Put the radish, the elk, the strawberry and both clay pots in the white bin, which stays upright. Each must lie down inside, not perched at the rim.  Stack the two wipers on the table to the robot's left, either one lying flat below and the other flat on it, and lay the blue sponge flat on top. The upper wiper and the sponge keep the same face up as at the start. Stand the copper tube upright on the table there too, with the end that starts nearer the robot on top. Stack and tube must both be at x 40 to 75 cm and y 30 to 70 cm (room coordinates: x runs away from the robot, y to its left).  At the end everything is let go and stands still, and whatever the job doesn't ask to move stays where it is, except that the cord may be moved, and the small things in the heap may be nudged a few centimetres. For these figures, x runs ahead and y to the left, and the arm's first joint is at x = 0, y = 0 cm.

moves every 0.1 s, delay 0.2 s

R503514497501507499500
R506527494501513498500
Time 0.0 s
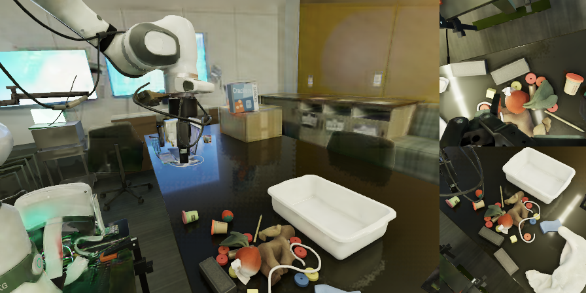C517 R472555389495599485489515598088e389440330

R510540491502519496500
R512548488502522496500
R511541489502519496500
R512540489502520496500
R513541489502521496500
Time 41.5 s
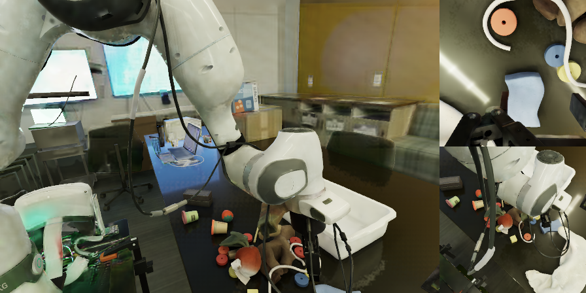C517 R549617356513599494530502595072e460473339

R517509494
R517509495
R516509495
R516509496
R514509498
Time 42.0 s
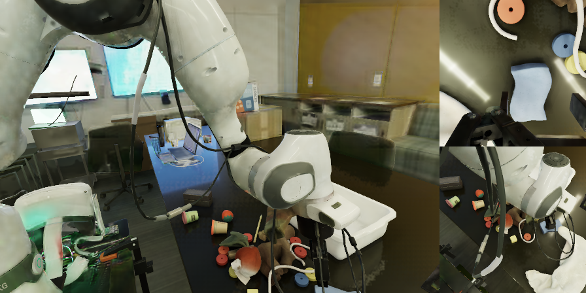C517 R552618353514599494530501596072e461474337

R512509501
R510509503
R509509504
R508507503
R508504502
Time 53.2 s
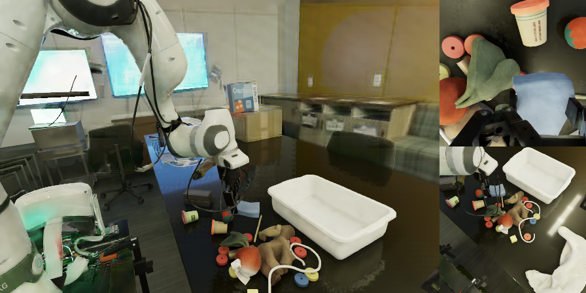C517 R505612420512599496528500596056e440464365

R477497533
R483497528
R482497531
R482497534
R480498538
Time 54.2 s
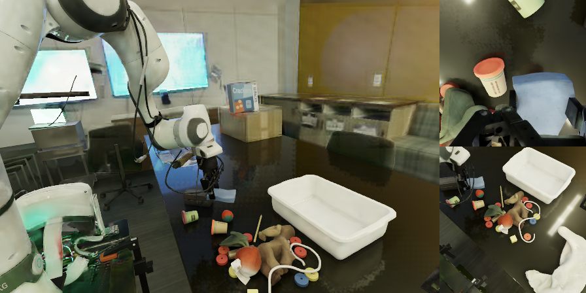C517 R486610440513599496527500596056e431465373

R482507538
R481508540
R478508544
R482508538
R481510539
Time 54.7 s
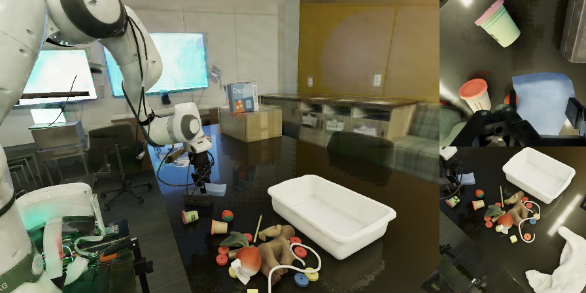C517 R477609452513599496527500596056e427466377

R480511540
R477512544
R482512537
R481516537
R483519535
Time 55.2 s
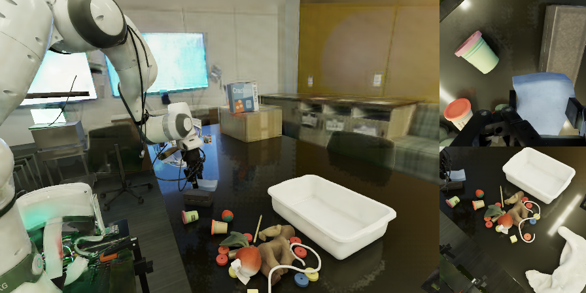C517 R469610462514599496527500596056e425469382

R483520534
R487518529
R491520524
R494521520
R496522518
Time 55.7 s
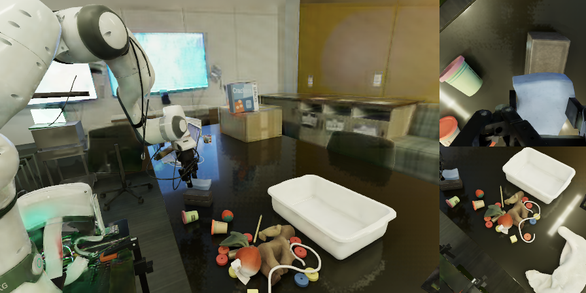C517 R461613471514599496527500596056e422474387

R496521516
R496519516
R497517514
R497517512
R498517511
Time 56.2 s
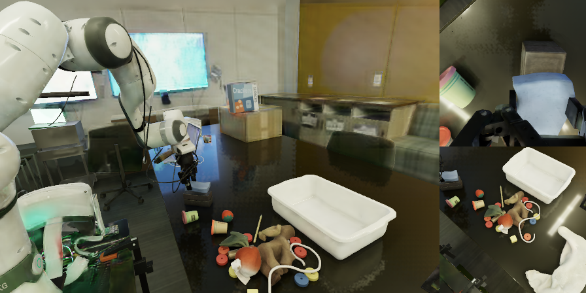C517 R459618475514599496527501596056e422479390

R499516510
R500513511
R500511511
R500509511
R500508510
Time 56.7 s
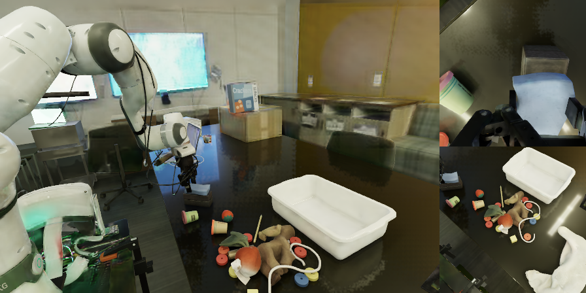C517 R459621475513599495528501596056e423481392

R499508510
R499508510
R499507509
R499506506
R499503504
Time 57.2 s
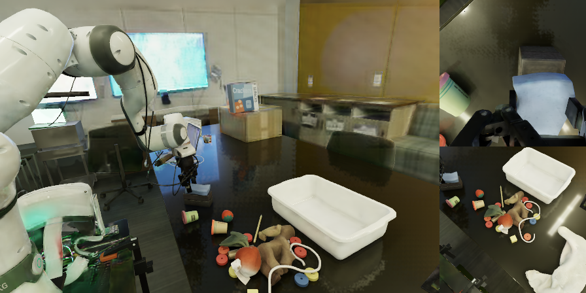C517 R459622476513599495528501596056e423482392

hold
hold
R499498498
R499498498
R499499497
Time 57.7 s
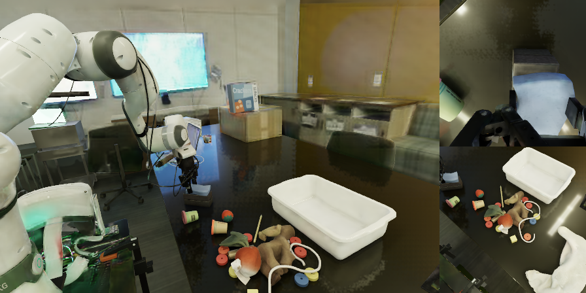C517 R459624478513599496528500596056e423484394

R499499498
R499498498
R499498498
R499498498
R499498498
R499498499
R499498498
R499498498
R500498498
R500498498
R500499498
R500499498
R499499498500500500526
R500499499500500500526
R500500499501500500526
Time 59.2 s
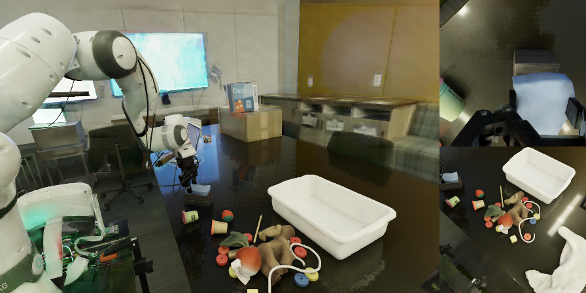C517 R459624478513599495529501596056e423484394

R500500500501500500519
R500501500501500500510
hold
R501501502
R501501502
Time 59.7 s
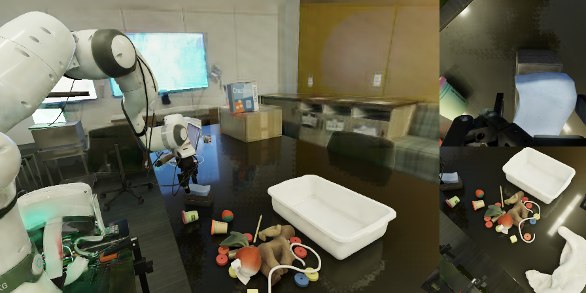C517 R459623477513599495529501596082e423483393

R501500502
R501501502
hold
hold
hold
hold
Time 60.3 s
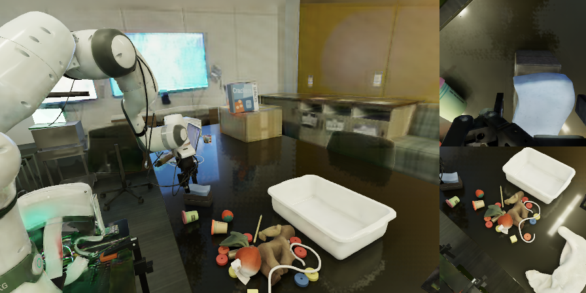C517 R459623478513599496528500596082e423483393

R503487497
R504474495
R510466482499493501500
R515463469497485502500
R518470457496480503500
R518477451496478503500
R512485459497482502500
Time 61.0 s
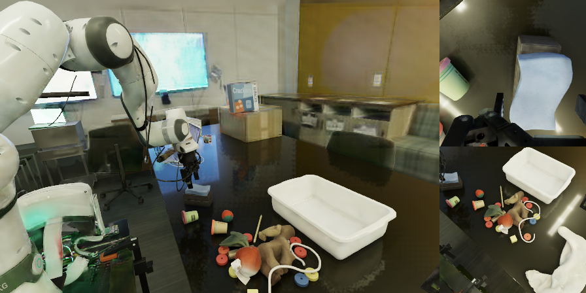C517 R463616474513599497521500598082e424478389

R512490461498481502500
R512493462498479501500
R511495469498482501500
R514496466498481501500
R516496464499479501500
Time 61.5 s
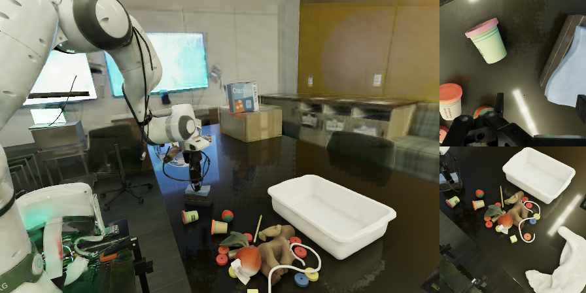C517 R470612459510599496497504600082e429469380

R514496470499482501500
R516496467499481501500
R517496465499479501500
R514496471499481500500
R516497468499480500500
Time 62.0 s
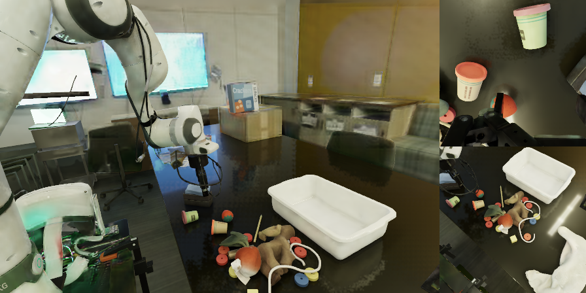C517 R476612446508600497475505597082e433466373

R518497466499479501500
R515496472499482501500
R518496469499481501500
R519496467500479500500
R516496473500482500500
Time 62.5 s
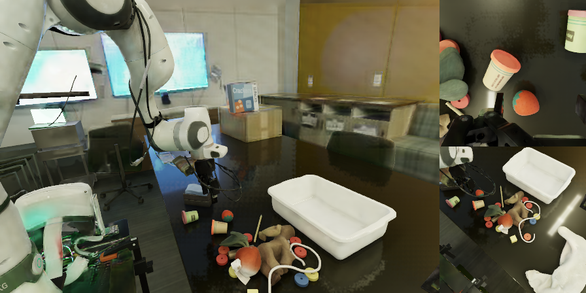C517 R483612433506600497453505588082e437463366

R517497470500481500500
R519497467499479500500
R516497473500482500500
R519497470500481500500
R520496468500479500500
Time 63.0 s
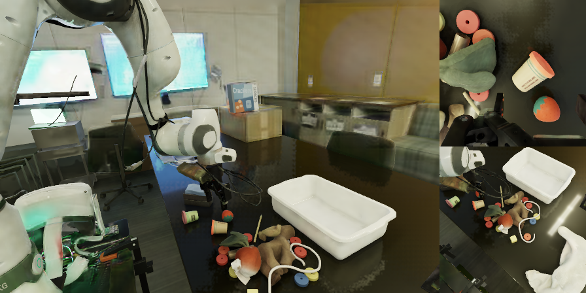C517 R489612422505600498436505577082e441462359

R517496473500481500500
R519496470500481500500
R521497468500479500500
R518497474500482500500
R521497471500481500500
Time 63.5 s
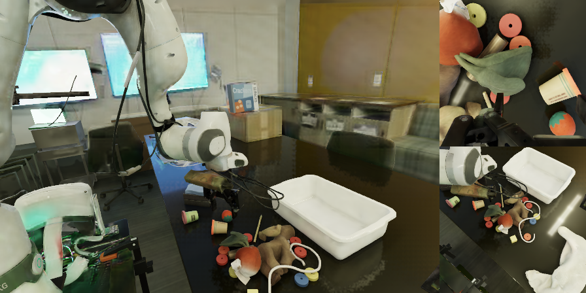C517 R496613408503600498419503558082e445461351

R522497469500479500500
R519497474500482500500
R520497472500481500500
R519498473500482500500
R519498475500482500500
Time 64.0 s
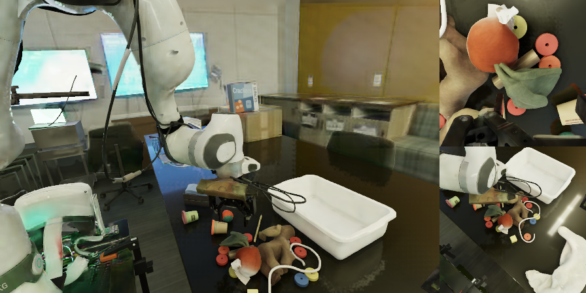C517 R503613396501600499408501538082e447461343

R517499477500484500500
R515499481499486500500
R513500486499489500500
R511500489499491501500
R510500492499492501500
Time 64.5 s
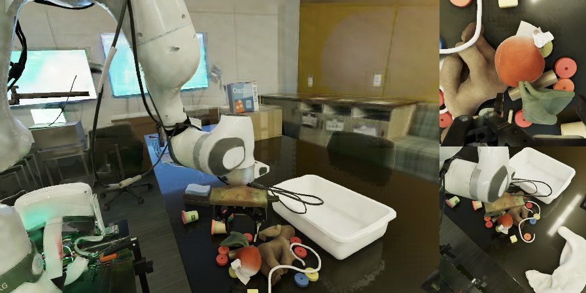C517 R508612386501600501402501520082e449460337

R509501493499493501500
R509501493499494501500
R510502493499494501500
R510502493499494501500
R509502496499496501500
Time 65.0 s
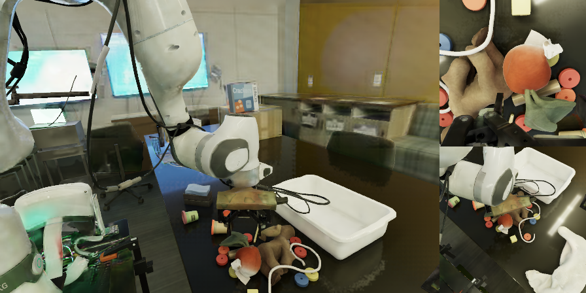C517 R510612382501600501401501512082e449460334

R508502499499497501500
R506503501
R506503502
R506503502
R507503501
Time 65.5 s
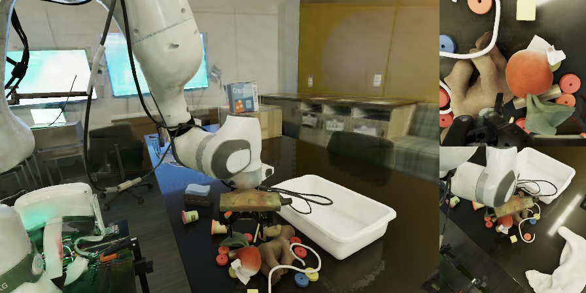C517 R511612381500600501400500509082e449460333

R508502502
R507502502
R505502502
R502501501
hold
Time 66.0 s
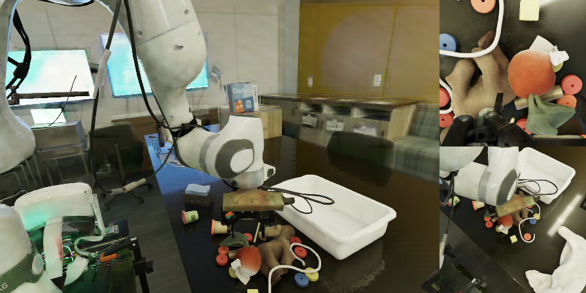C517 R512612381500600500400500507082e451461332

hold
hold
hold
hold
hold
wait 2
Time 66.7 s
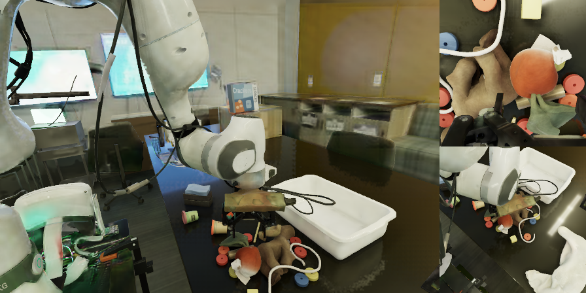C517 R512613381500600500400500507082e452462332

hold
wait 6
R498513499
R497527499
R497539499
R499546502
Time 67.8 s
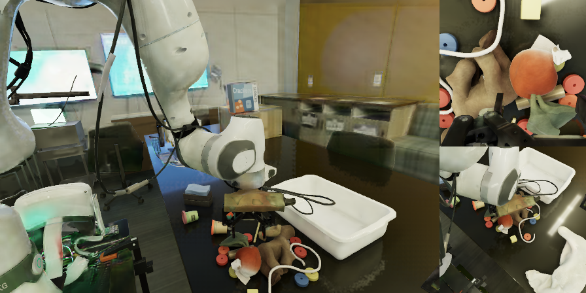C517 R512613381500600500400500508082e452463332

R502546505
R506535507
R509530507
R510527507
R510525507
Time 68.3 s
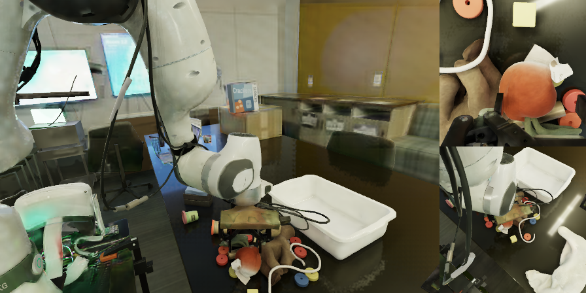C517 R509624379498600498400498508082e457468334

R509525506
R509523506
R508522506
R508521506
R508521505
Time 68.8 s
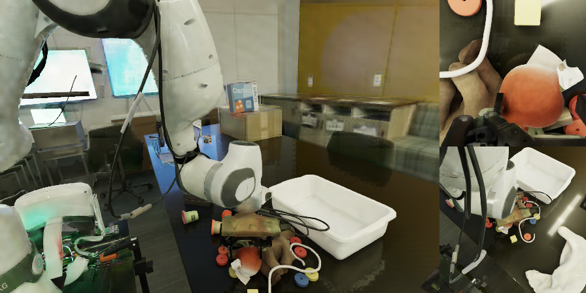C517 R509629379498600499400498508082e460472335

R508520505
R508517505
R508514505
R508512505
R508511505
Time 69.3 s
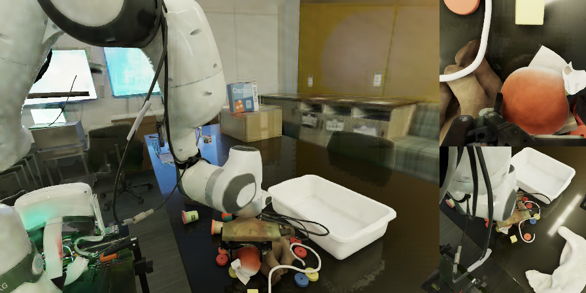C517 R509633380498600499400498508082e462474336

R506510504
R504508503
R502505502
hold
hold
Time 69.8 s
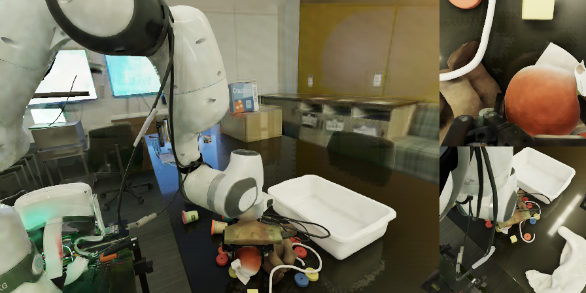C517 R511635381500600500400500508082e463477338

R500498499
R499498499
R499498499
R499498499
R499498499
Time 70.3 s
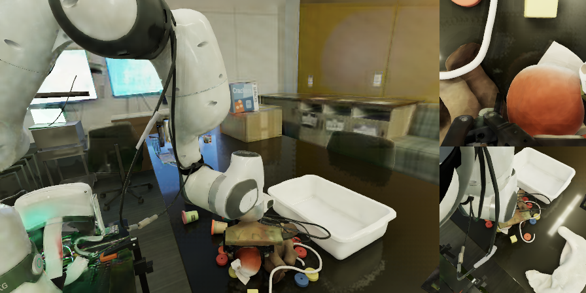C517 R512636381500600500400500508082e464477338

R499498499
R499498499
R499498499
R499498499
R499498499
R499498499
R499498499
R499498499
R499498499
R499498499
R498498499
R498499499
R498500499
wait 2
R500500499500500500460
R500500499500500500460
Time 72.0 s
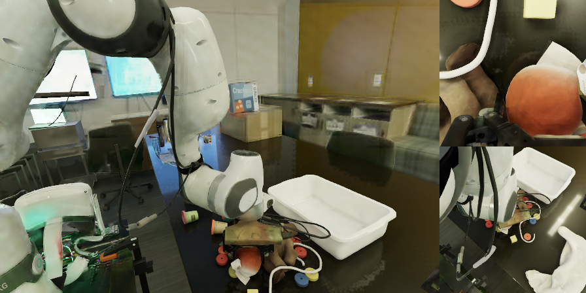C517 R511636381500600500400500508082e463477338

R500500500500500500460
R500500500500500500460
R500501500500500500460
R500501500500500500460
R500487500500500500460
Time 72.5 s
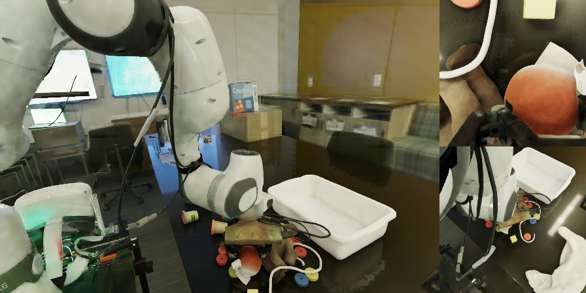C517 R511635381500600500400500508063e463476338

R501474501
R506458507502507500490
R510446512503514500490
R516444520504521501490
R519446526505524501490
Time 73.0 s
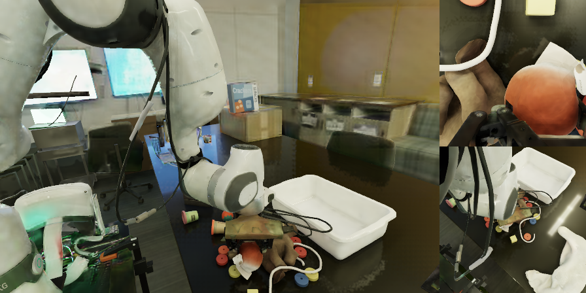C517 R513630382501600502401501511063e461473336

R521456531505524502490
R523465534505523502490
R522475530505518503490
R524481532505518503490
R527483535505519504490
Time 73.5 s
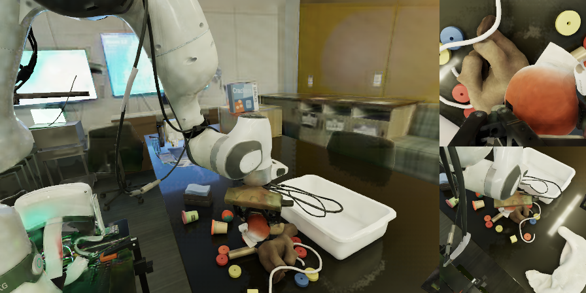C517 R521612391504600507408501538063e455466335

R525486534505517504490
R527488539506517504490
R529490542506519504490
R527494539506517504490
R529494541506517505490
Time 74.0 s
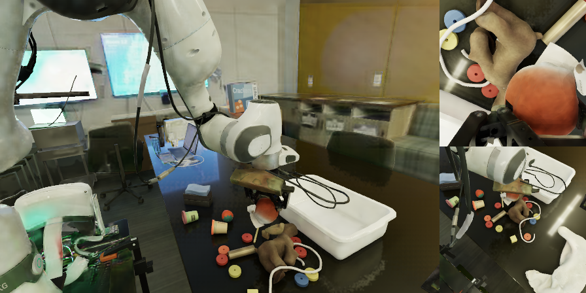C517 R530604400505599512418498558063e455466337

R531494542507518505490
R529496538506517505490
R530495539506517505490
R531495541506518506490
R528496538506516506490
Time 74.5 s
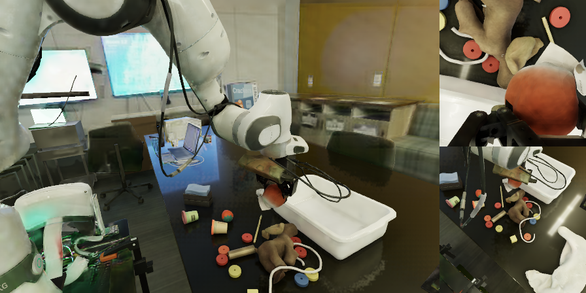C517 R539599411507598517433491574063e457470341

R530495540507517506490
R532496542507518506490
R529498538506516506490
R531501541506517506490
R532504544507518507490
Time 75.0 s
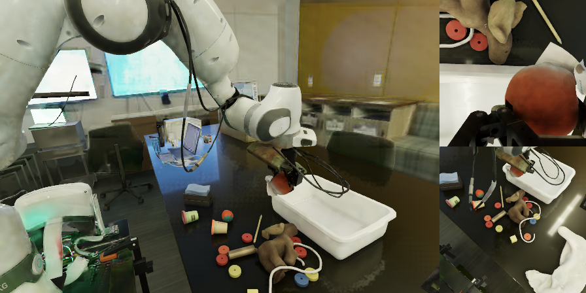C517 R548595421507597522449484585063e460474345

R529507540506516506490
R530516541507516507490
R530524541507517507490
R527526537507515507490
R523536533507516507490
